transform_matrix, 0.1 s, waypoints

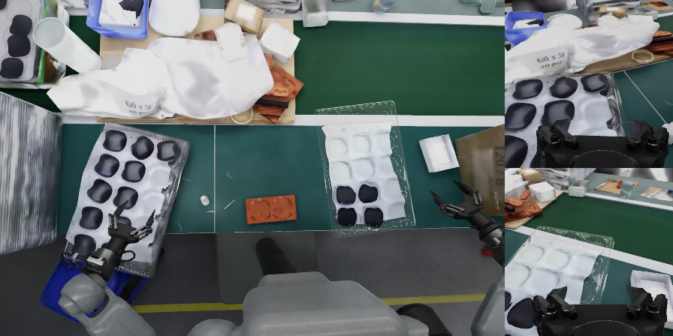R 301 -536 192, 73 25 -64, 34 -94 2, 89. L 289 460 188, 74 -29 -61, -38 -93 -1, 89. Camera 322 153 1128, 8 -6 -100, -5 -100 5
right matrix: 0.597 0.335 0.729 0.301 0.227 -0.942 0.247 -0.536 0.770 0.018 -0.638 0.192; gripper: 0.089
left matrix: 0.564 -0.375 0.735 0.289 -0.236 -0.927 -0.292 0.460 0.791 -0.009 -0.612 0.188; gripper: 0.089

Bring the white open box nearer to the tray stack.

right matrix: 0.725 0.289 0.625 0.344 0.228 -0.957 0.178 -0.593 0.649 0.014 -0.760 0.159
